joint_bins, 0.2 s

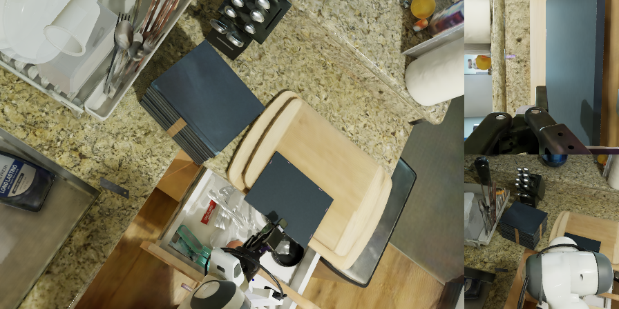R joints -15 18 2 -157 -146 106 83, 461 -244 49, 67 -72 -20, -16 11 -98, 56. Camera 425 240 1000, 19 -35 -92, 3 -93 36

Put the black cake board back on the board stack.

128 128 128 128 128 128 128 161
